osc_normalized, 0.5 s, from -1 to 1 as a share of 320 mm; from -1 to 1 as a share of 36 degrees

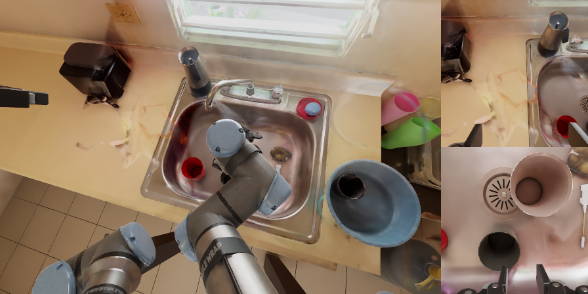R 392 -11 181, -1 -3 -100, 0 -100 3, 33. L 371 364 569, 49 1 -87, 0 -100 -1, 88. Camera 268 -69 823, 29 20 -94, 25 -96 -12

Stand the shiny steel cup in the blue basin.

[-0.006, 0.059, -0.057, -0.008, 0.000, 0.000, 0.26, 0.000, 0.000, 0.000, 0.000, 0.000, 0.000, -1.00]
